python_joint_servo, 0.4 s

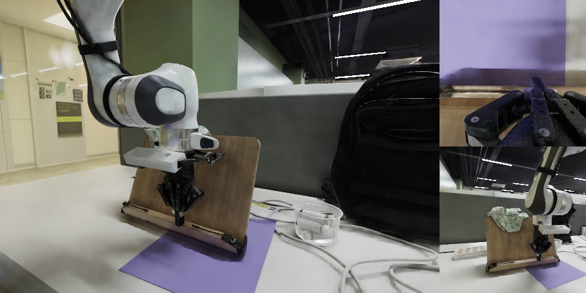R joints -4 19 1 -142 2 162 -1, 476 -24 61, 1 0 -100, 7 100 0, 0. Camera 85 -328 298, 88 45 -12, 46 -89 2
arm.servo_j([-0.065, 0.340, 0.020, -2.471, 0.033, 2.835, -0.017])
arm.gripper.move(0.000)

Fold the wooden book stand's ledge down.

arm.servo_j([-0.064, 0.348, 0.017, -2.381, 0.030, 2.740, -0.016])
